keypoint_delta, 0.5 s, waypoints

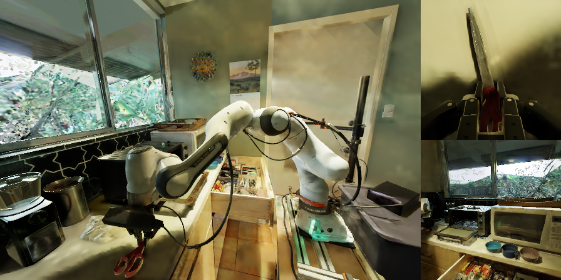R -259 459 443, -11 99 0, 99 11 -13, 23. Camera 486, -1 22 98, 100 4 0

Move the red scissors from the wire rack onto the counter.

R497513494513499501469496507
